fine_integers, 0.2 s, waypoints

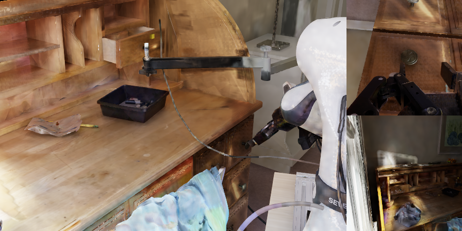R 201 -561 105, 61 -28 -74, 32 94 -9, 56. Camera 108 661 715, 26 -88 -40, -96 -28 0
20118,-56095,10546,3571,23890,-2628,5591

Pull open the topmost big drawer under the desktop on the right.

21678,-58242,8131,3831,23910,-2934,5558
